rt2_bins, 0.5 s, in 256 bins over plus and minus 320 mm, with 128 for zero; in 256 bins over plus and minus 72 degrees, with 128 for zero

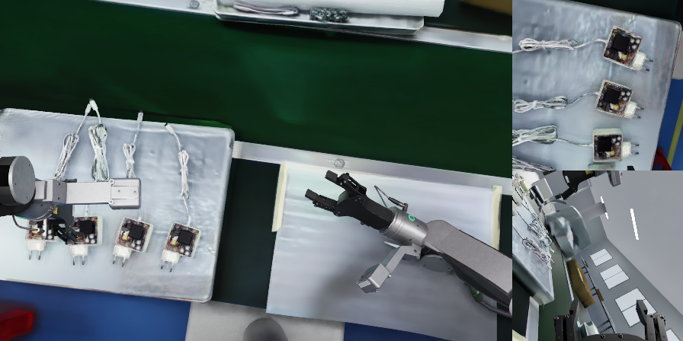R 355 -43 159, 31 92 22, 32 -33 89, 70. L 248 381 175, 0 1 -100, -98 -19 0, 69. Camera 193 56 981, 21 3 -98, 13 -99 0

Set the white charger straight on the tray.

0 128 128 128 128 128 128 0 128 128 128 128 128 128 0
